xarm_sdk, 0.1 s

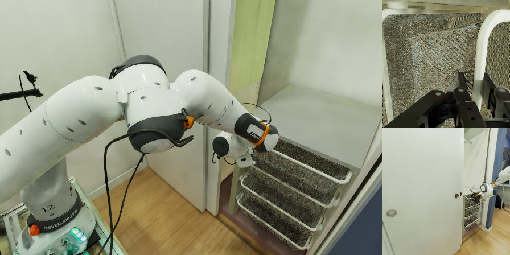R 764 -227 -84, 87 0 -49, 49 0 87, 21. Camera 29 -536 511, 58 59 -56, 70 -71 -2
arm.set_servo_cartesian([764.0, -227.3, -83.8, 119.0, -0.3, 90.1])
arm.set_gripper_position(202)

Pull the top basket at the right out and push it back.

arm.set_servo_cartesian([707.8, -226.4, -89.7, 119.8, -0.2, 89.6])
arm.set_gripper_position(1)
